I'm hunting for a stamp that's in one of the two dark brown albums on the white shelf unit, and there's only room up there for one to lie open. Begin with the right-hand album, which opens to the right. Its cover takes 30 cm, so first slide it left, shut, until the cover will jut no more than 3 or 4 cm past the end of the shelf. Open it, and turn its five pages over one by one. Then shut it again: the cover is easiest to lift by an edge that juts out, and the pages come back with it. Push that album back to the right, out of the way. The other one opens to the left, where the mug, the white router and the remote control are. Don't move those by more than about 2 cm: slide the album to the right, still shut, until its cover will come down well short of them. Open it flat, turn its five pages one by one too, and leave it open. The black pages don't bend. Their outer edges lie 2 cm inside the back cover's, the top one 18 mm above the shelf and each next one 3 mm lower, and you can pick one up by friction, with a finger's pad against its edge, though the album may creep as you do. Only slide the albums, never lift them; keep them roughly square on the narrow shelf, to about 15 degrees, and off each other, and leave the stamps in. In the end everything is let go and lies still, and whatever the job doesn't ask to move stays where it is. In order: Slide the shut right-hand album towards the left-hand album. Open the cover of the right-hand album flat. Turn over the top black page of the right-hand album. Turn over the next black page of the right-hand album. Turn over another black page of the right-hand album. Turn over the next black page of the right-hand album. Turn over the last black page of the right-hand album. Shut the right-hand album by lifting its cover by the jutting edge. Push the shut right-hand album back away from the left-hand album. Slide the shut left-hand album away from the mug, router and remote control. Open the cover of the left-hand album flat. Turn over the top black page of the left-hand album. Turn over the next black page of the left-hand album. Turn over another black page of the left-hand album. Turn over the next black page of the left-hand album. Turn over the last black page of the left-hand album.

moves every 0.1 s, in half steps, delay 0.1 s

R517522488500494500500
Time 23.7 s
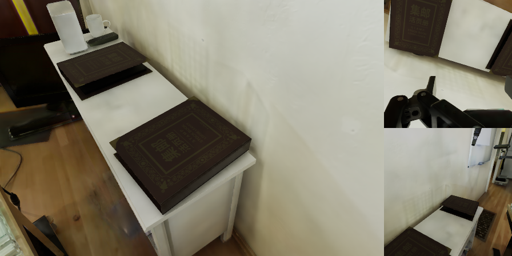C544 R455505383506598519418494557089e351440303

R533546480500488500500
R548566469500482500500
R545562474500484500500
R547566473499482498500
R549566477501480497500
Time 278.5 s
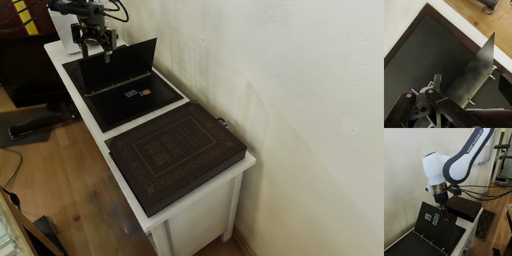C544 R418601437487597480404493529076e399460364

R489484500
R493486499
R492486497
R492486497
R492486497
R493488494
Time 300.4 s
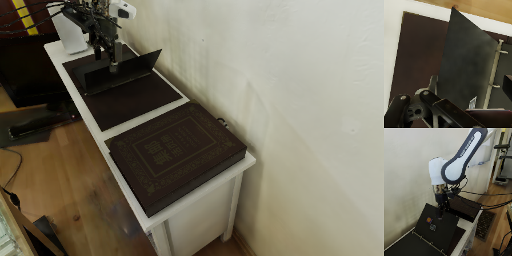C544 R423607438477597492429488569085e406463363

R480468504
R477468503502496499500
R476468506
R475468507502496499500
R475466507502496499500
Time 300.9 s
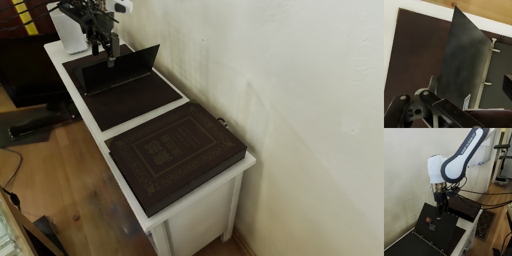C544 R421604441478597493427488567085e404462363

R475466507502496499500
R475466507502496499500
R475466507502496499500
R476468506502496499500
R476468506502496499500
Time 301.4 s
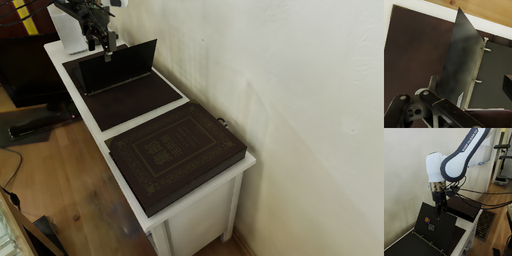C544 R419602444479598494425488565085e402460363

R479472502
R484476498
R489478494
R490480491
R492482491
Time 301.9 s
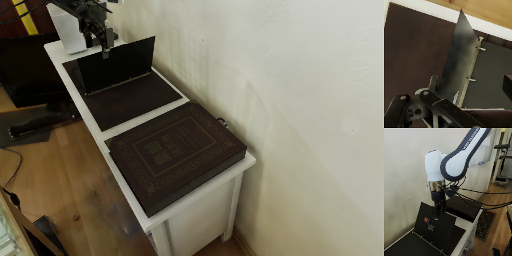C544 R417600446480598495424488563085e401460363

R490482491
R490486491
R492492492
R497496493
R499500494
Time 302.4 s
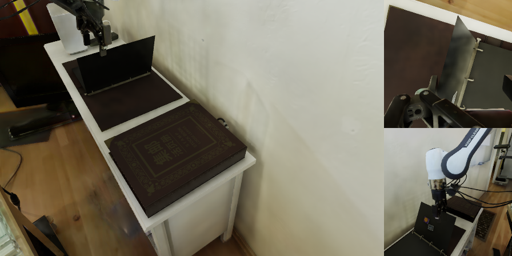C544 R416597445480598495424488564085e399458362

R501502497
R504504498
R503504501
R503502501
hold
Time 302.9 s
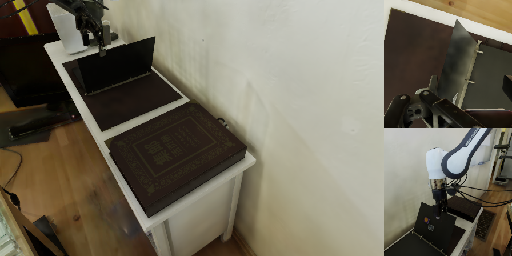C544 R416597444479598495424488564085e399458362

R502502504
R502502504
R500502504
R500502504
R500502504
R502502504
R502502504
R502502504
R502502504
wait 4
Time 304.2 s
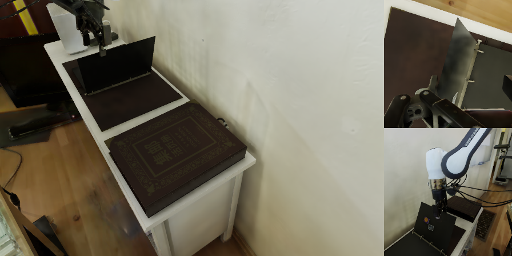C544 R416597445479598495424487564085e399458362

hold
hold
hold
R484500524493502490500
R468502548485504480500
R465502554481504476500
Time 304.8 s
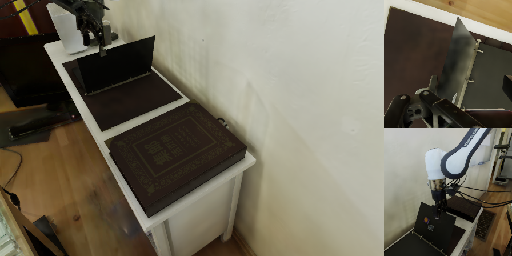C544 R415598446480598494424489564085e398459363

R457506568477504471500
R462510573474506465500
R478512561478506470500
R481516567477506466500
R485520572473508463500
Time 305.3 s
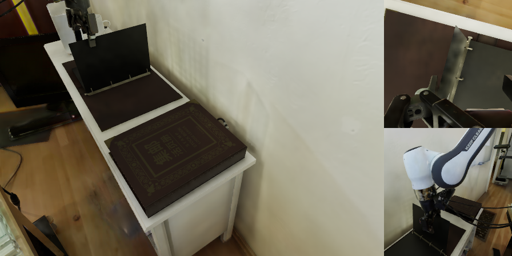C544 R405597458496598480425510565085e390464375

R493518560480506469500
R487522571480506467500
R484526574475508463500
R494522561480506467500
R488540568495502474500
